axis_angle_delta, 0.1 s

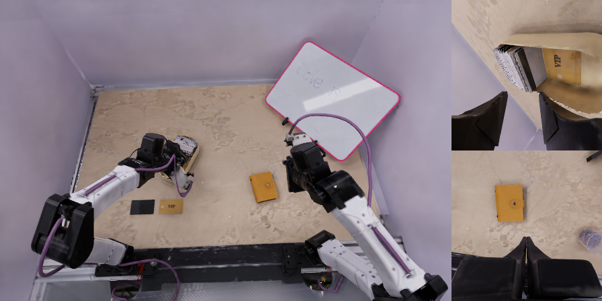R 206 -227 180, 58 9 -81, 15 -99 -1, 0. L 365 158 86, 49 -41 -77, -53 57 -63, 50. Camera -86 -27 938, 47 0 -88, -4 -100 -2

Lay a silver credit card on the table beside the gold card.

right position: 0.0 0.0 0.0
left position: 0.2 -0.1 -1.7; rotation: -0.01 0.08 -1.00 0.9; gripper: 5.0
